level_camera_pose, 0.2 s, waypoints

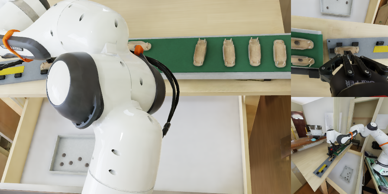R -462 803 652, 0 100 3, -100 0 2, 14. Camera 848, -15 85 50, 98 17 0
R384701413500600503400500502014

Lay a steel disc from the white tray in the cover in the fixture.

R384701412500600500400500498003
